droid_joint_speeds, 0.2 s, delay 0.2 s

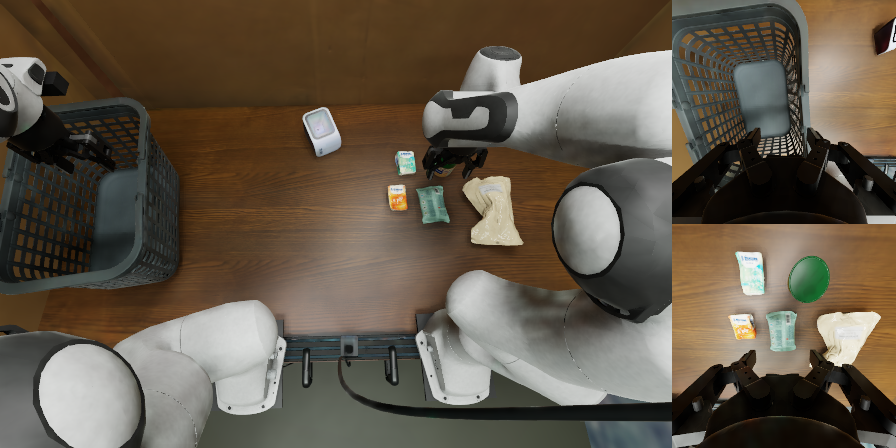R joints -42 -2 41 -145 2 131 -48, 398 -270 150, -22 0 -97, 0 -100 0, 85. L joints 15 -26 18 -137 9 112 -17, 339 503 355, -1 0 -100, 0 -100 0, 72. Camera 7 38 907, 33 -1 -94, -4 -100 0

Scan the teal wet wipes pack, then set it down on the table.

done
